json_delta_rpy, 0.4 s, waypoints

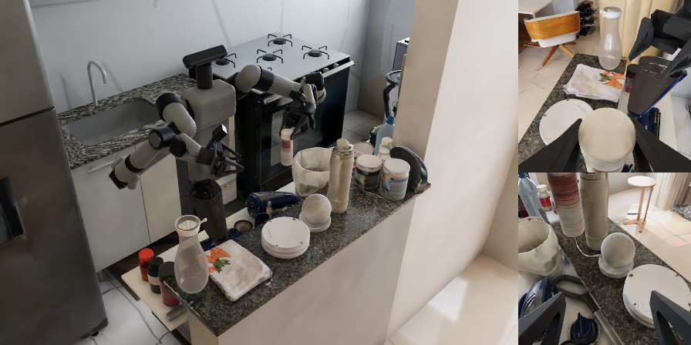R 382 -171 397, 50 79 -34, 85 -53 0, 66. L 423 -1 452, 20 -92 -35, -98 -22 1, 39. Camera 1431 -1022 1284, -62 55 -56, 67 75 0

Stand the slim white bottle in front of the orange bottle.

{"right": {"position": {"x": 2.4, "y": 44.6, "z": 3.5}, "rotation": {"roll": -0.4, "pitch": -0.1, "yaw": 3.7}}, "left": {"position": {"x": -2.5, "y": -10.0, "z": 4.4}, "rotation": {"roll": 0.0, "pitch": -0.3, "yaw": -2.2}, "grip": 0.00}}
